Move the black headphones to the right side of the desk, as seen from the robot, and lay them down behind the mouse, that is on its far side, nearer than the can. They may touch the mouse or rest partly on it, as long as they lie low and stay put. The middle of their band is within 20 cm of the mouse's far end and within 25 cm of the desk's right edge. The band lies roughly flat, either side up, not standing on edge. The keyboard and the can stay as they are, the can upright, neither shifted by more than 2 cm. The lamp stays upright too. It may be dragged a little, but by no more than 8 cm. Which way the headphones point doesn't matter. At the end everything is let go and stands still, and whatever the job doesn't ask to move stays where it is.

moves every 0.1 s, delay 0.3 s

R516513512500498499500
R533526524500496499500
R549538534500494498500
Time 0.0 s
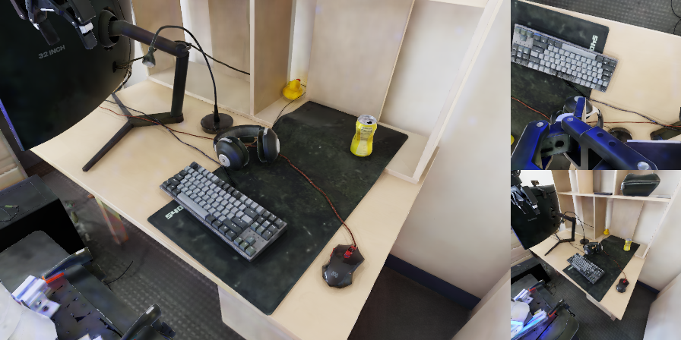C541 R422554389512599512409506541088e373500271

R559546538499494498500
R562548539498493498500
R561547540498493498500
R560544540498493498500
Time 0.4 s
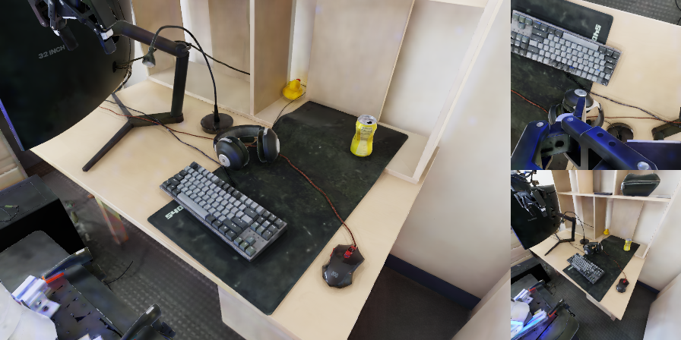C541 R432562397513598514408507538088e377496278

R560541542498493497500
R560539543499493497500
R561539544499492497500
R562540545499492497500
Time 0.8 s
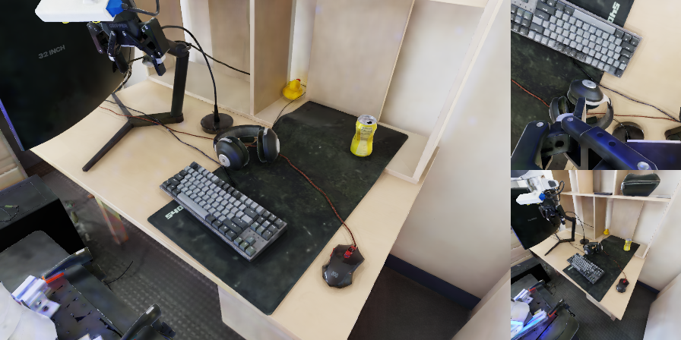C541 R448576408513598514406508532088e386491294

R563540545499492497500
R563541545499493497500
R563541546499493497500
R563541546499493497500
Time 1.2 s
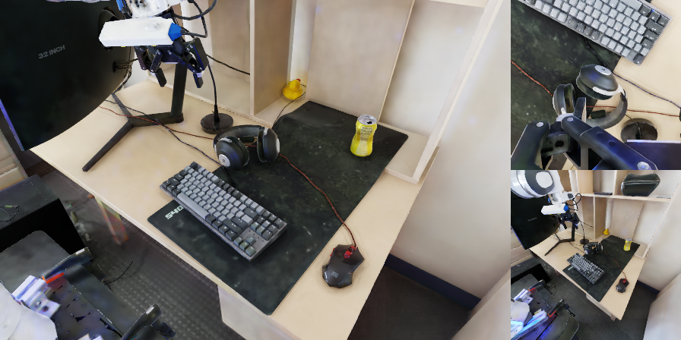C541 R464589419514598515404510525088e398490311

R564541546499492497500
R564542546499492497500
R565542547499492497500
R561539544499493497500
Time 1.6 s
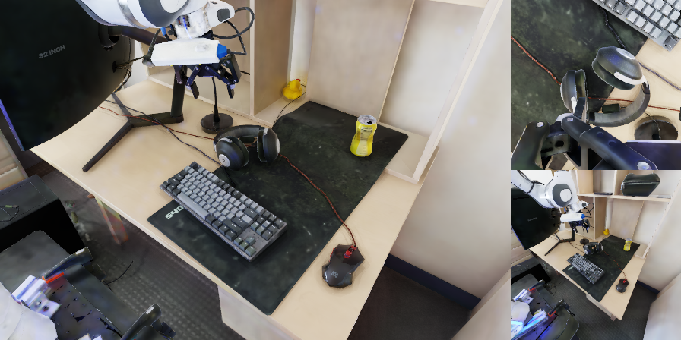C541 R480601431515598515403512519088e410495328

R557536542499493497500
R547528535500494497500
R538521529500495497500
R526511520500497498500
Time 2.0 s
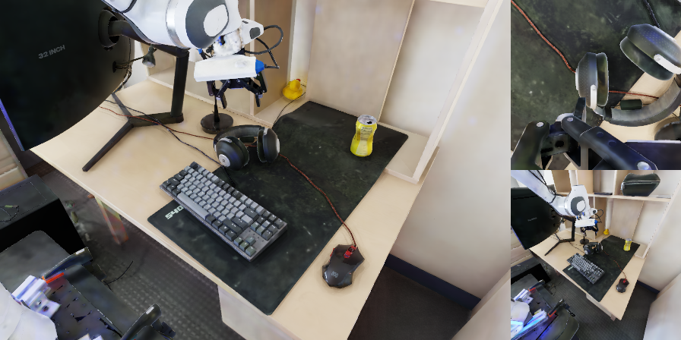C541 R496614442515598515402513513088e421504342

R517503513
R511499507
R507497503
R505497501
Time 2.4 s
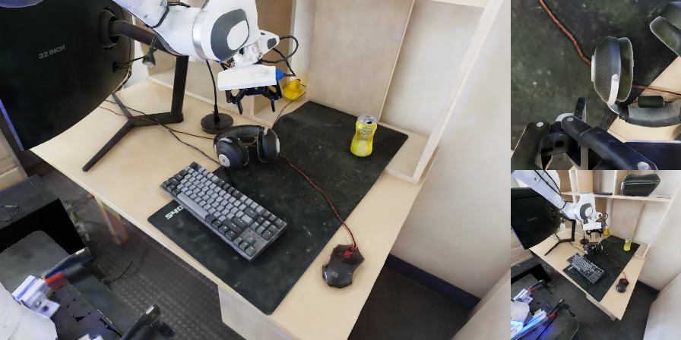C541 R504620448516597516402515510088e428511349

R504497500
R504498499
R503500498
R501501497
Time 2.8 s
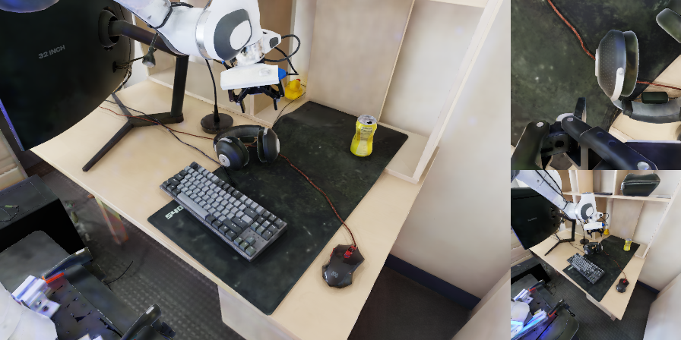C541 R505619450517597517402515510088e428512350

R500501498
hold
hold
hold
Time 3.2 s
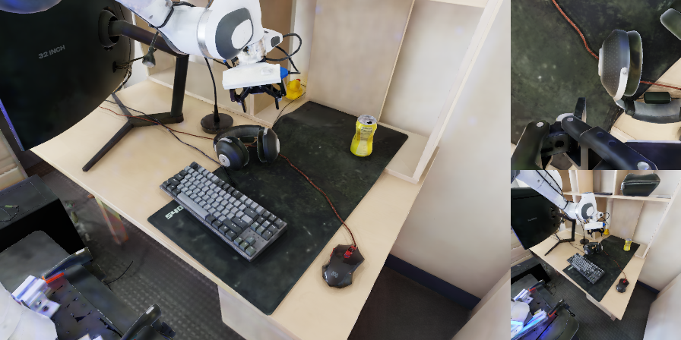C541 R506619449517597516402516509088e429512350

hold
hold
R502514499
R504529497
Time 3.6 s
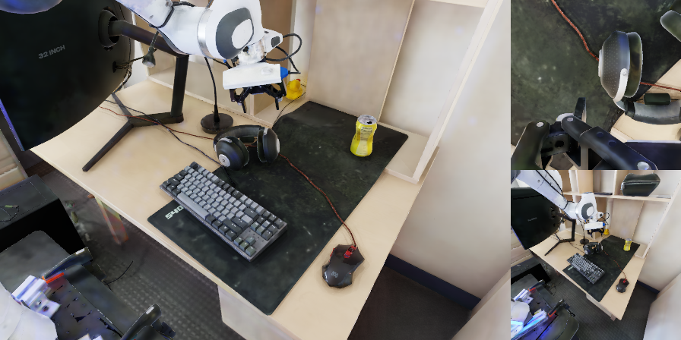C541 R506619449517597516402516509088e429513351

R505532497
R509540500
R511543503502499498500
R511536505503499498500
R511535507503499498500
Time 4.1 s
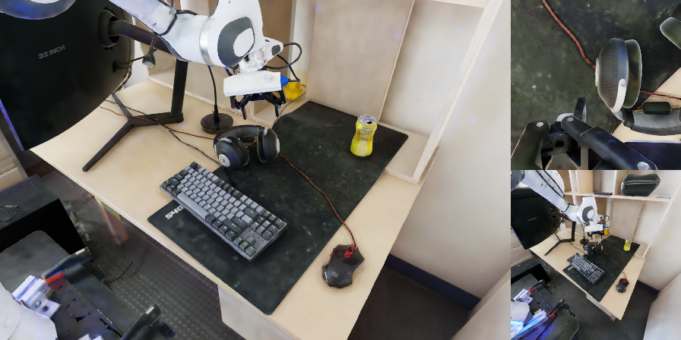C541 R506627448515598514401514509088e431515352

R511532509503499498500
R511528510503500498500
R510520509503500498500
R510517509503500498500
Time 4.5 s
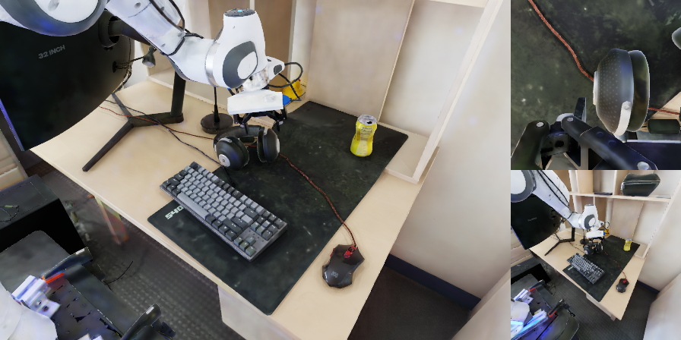C541 R508639448515598514401514508088e434520356

R509514508503500498500
R509513507503500498500
R508511506503500498500
R508510506503500498500
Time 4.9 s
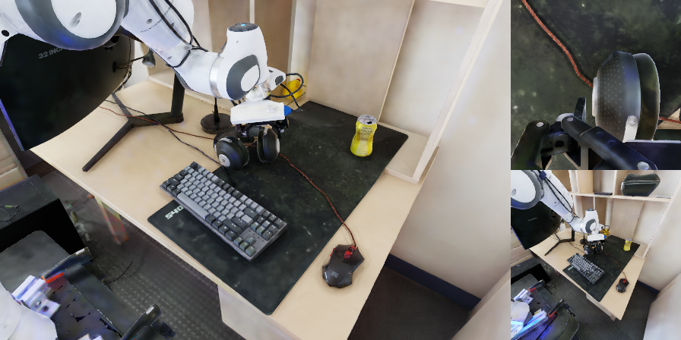C541 R509645449515598514401514508088e436525358

R507509506502500498500
R507508506502500498500
R507509505502500498500
R507510505503500498500
